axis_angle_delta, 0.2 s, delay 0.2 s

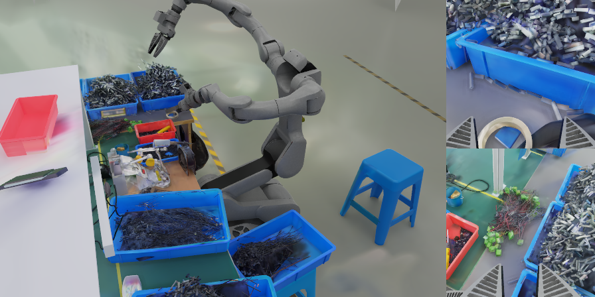R 549 -514 362, 59 13 -80, 38 -91 13, 38. L 474 -441 54, 36 -74 -57, -90 -44 0, 95. Camera 888 1480 1112, -28 -77 -56, -94 34 0

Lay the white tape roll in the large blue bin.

right position: 0.0 0.0 0.0; rotation: -0.60 -0.62 0.51 0.1; gripper: 3.9
left position: -0.3 1.8 -0.1; rotation: 0.28 0.21 0.94 6.8; gripper: 9.5
